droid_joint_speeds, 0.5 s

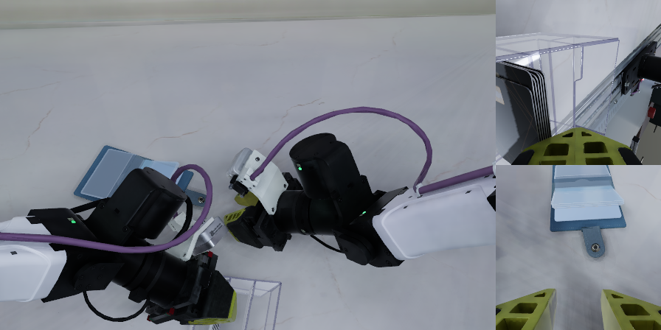R joints 39 97 36 26 -20 -13, 284 2 57, 37 75 -55, 90 -44 0, 32. L joints -46 81 35 -11 40 -47, 126 12 74, -20 -73 -65, -11 -64 76, 0. Camera -98 -5 710, 58 -2 -82, -3 -100 0

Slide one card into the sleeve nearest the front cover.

[0.00, 0.00, 0.00, 0.00, 0.00, 0.00, 0.67, 0.08, -0.05, -0.09, 0.00, 0.00, 0.07, 1.00]
